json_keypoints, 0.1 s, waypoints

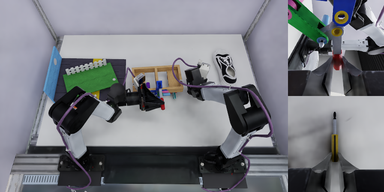R 371 -228 22, 65 -23 -72, -32 -95 1, 11. L 221 -39 168, 13 -99 -1, 11 0 99, 16. Camera -181 12 955, 48 2 -88, 1 -100 -2
{"right": {"points": [292.9, -199.8, 108.8, 376.2, -212.7, 22.0, 366.1, -242.4, 22.5]}, "left": {"points": [205.1, 80.3, 169.2, 222.7, -38.6, 185.5, 218.7, -38.7, 150.0]}}

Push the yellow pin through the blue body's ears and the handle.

{"right": {"points": [291.6, -208.7, 156.0, 377.0, -216.6, 71.4, 373.0, -236.1, 71.5]}, "left": {"points": [205.6, 80.2, 169.6, 222.4, -38.7, 178.2, 220.1, -38.8, 158.3]}}
